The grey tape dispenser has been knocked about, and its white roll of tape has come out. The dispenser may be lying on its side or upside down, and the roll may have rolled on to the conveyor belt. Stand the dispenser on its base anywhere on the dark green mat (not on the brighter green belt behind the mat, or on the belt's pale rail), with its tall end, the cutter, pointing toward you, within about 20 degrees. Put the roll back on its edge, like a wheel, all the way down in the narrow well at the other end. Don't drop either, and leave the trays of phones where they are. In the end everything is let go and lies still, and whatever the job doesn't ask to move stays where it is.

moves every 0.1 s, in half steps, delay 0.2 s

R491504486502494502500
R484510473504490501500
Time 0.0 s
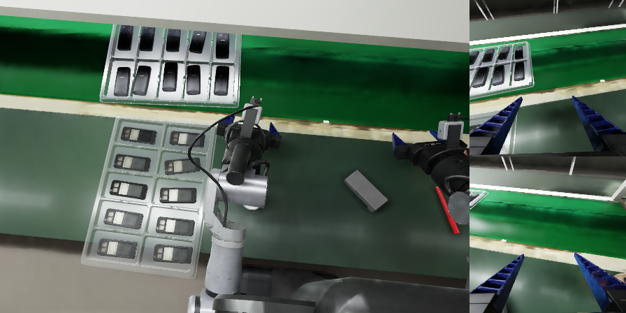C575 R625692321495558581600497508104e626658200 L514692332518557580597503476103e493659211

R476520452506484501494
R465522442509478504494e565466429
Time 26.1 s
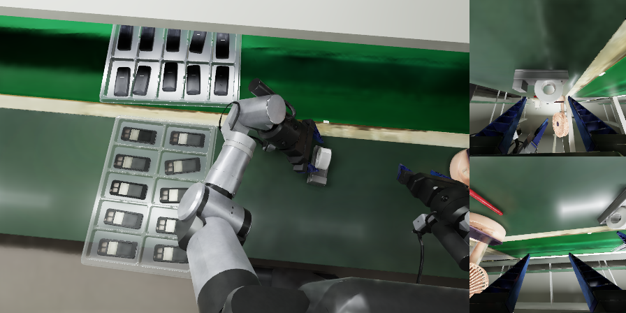C575 R620687293512582556403499522081e667598254 L563704307566573483524501597088e490644261

L489456506
L497484507
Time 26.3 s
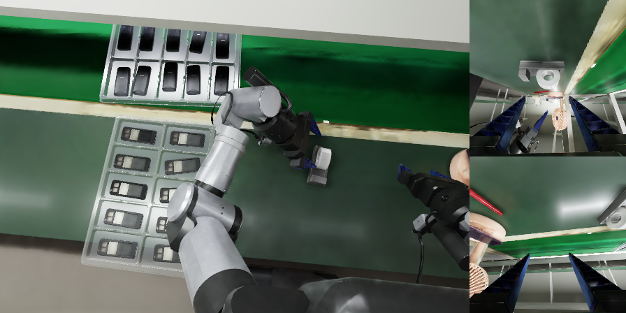C575 R620687293512582556403499522081e667598254 L559696308566573483524501597091e486642261

hold
hold
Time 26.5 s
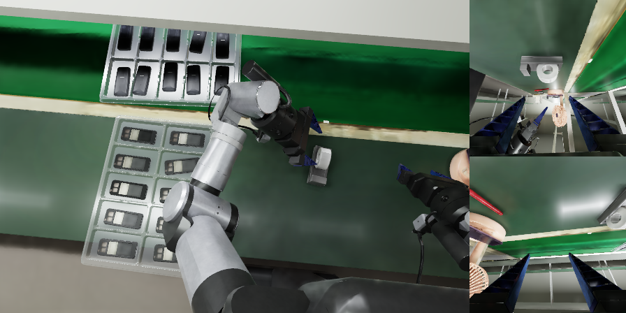C575 R620687293512582556403499522081e667598254 L559692308566573483524500597091e485641262

hold
hold
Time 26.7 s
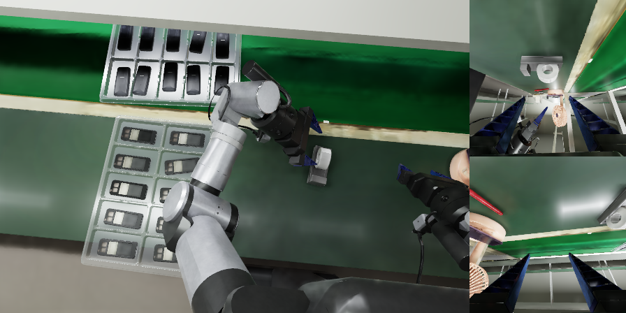C575 R620687293512582556403499522081e667598254 L559692308566573483524500597091e485641262

hold
hold
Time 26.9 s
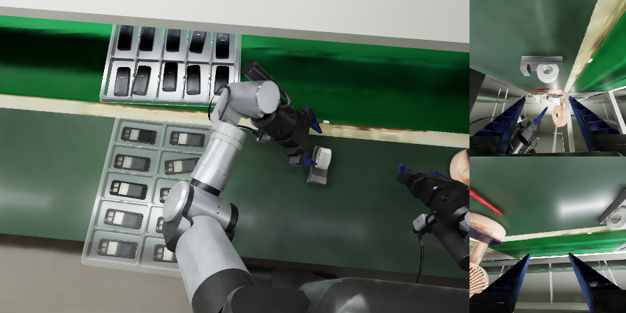C575 R620687293512582556403499522081e667598254 L559692308566573483524500597091e485641262

hold
hold
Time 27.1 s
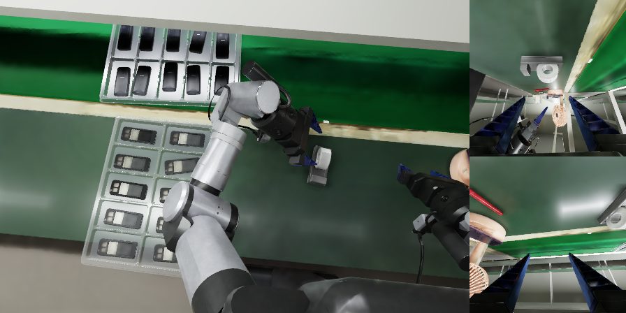C575 R620687293512582556403499522081e667598254 L559692308566573483524500597091e485641262

hold
hold
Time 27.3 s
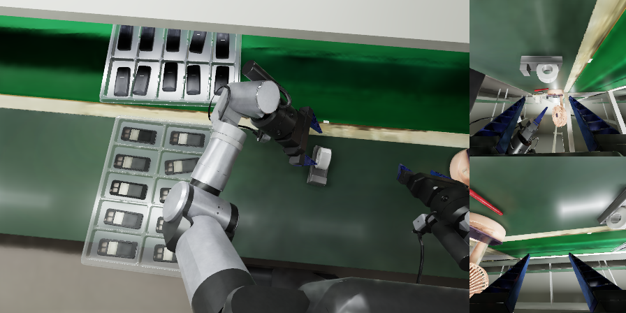C575 R620687293512582556403499522081e667598254 L559692308566573483524500597091e485641262

hold
hold
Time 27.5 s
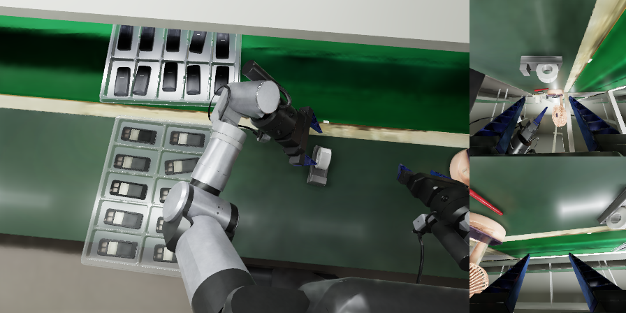C575 R620687293512582556403499522081e667598254 L559692308566573483524500597091e485641262

hold
hold
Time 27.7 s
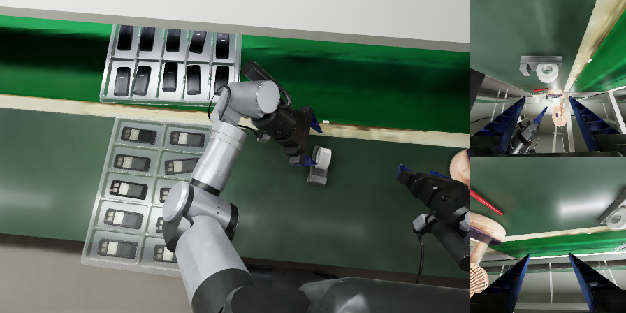C575 R620687293512582556403499522081e667598254 L559692308566573483524500597091e485641262

done
